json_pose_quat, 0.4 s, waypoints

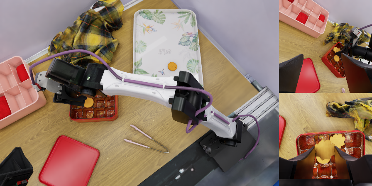R 444 94 106, 37 54 -76, 82 -57 0, 40. L 306 280 290, 96 3 -27, 17 -85 50, 84. Camera 150 -5 752, 24 -16 -96, -58 -82 -1
{"right": {"position": [0.444, 0.094, 0.106], "rotation": [0.163, -0.831, -0.434, -0.308], "gripper": 0.040}, "left": {"position": [0.306, 0.280, 0.290], "rotation": [0.152, 0.764, 0.225, 0.585], "gripper": 0.084}}

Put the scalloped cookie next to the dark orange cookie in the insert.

{"right": {"position": [0.440, 0.104, 0.081], "rotation": [0.170, -0.823, -0.449, -0.305], "gripper": 0.035}}
